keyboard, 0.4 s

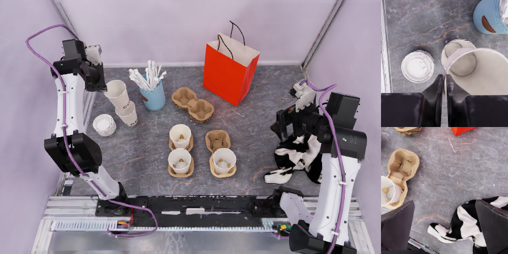R 282 650 387, -40 56 72, 87 -1 49, 85. L -358 701 577, 2 81 58, 100 -5 3, 5. Camera 953, -3 87 49, 100 3 0

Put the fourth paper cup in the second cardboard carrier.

L> d32 r18 s16 e5 x3
